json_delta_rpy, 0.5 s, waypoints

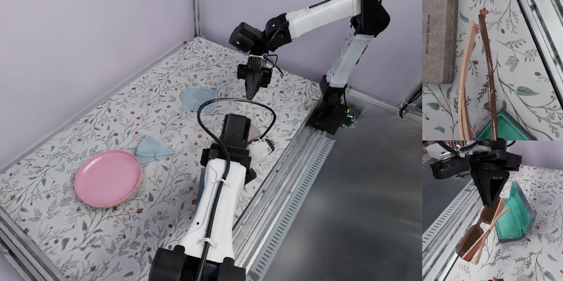R 188 -88 211, -34 88 -33, 94 35 -2, 2. L 108 89 131, 10 -51 -85, -88 35 -31, 3. Camera -42 428 714, 36 -50 -79, -81 -58 0

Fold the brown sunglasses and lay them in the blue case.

{"right": {"position": {"x": 0.4, "y": 0.7, "z": 1.1}, "rotation": {"roll": 0.4, "pitch": -0.5, "yaw": 0.5}}, "left": {"position": {"x": -31.8, "y": 74.5, "z": -30.4}, "rotation": {"roll": -1.8, "pitch": -25.8, "yaw": 29.7}, "grip": 0.00}}
